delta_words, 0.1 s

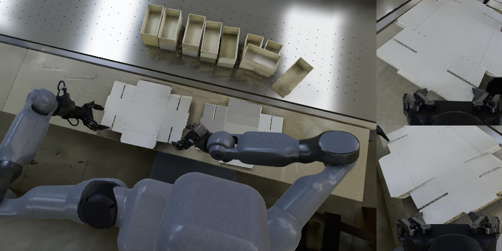R -42 1169 227, -52 81 27, 63 16 76, 89. L -359 1162 298, 60 80 1, 28 -19 -94, 89. Camera 1208, 0 97 22, 100 0 0

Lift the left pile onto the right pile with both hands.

R left 18 up 18 away 1 tipaway 2 ccw 1 tipleft 3 L right 15 up 9 near 4 cw 2 tipright 2
